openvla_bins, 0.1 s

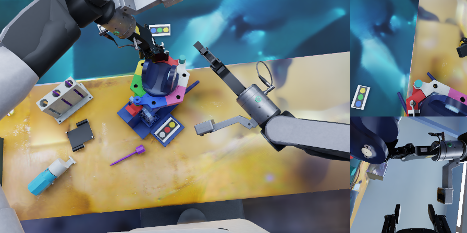R 65 -155 642, -64 -75 17, -27 1 -96, 50. L -46 -184 749, 46 15 87, 26 92 -30, 3. Camera 854, -6 -25 -97

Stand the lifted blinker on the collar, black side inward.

128 128 128 128 128 128 182 127 128 128 128 127 128 58
